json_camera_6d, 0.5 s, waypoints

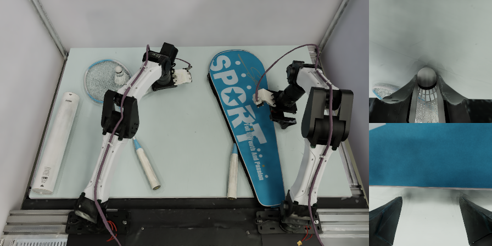R 370 -24 1083, -24 51 83, 1 -85 53, 84. L -118 -154 1174, -1 15 99, 19 97 -15, 22. Camera 947, -2 -51 -86
{"right": {"position": [0.370, -0.024, 1.083], "rotation": [-0.971, -0.133, -0.197, 0.009, -0.848, 0.530], "gripper": 0.084}, "left": {"position": [-0.118, -0.154, 1.174], "rotation": [0.981, -0.187, 0.042, 0.192, 0.970, -0.148], "gripper": 0.022}}

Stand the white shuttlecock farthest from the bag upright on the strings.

{"right": {"position": [0.362, -0.025, 1.083], "rotation": [-0.971, -0.133, -0.197, 0.008, -0.847, 0.532], "gripper": 0.084}, "left": {"position": [-0.135, -0.177, 1.121], "rotation": [0.953, -0.302, 0.025, 0.302, 0.944, -0.132], "gripper": 0.011}}
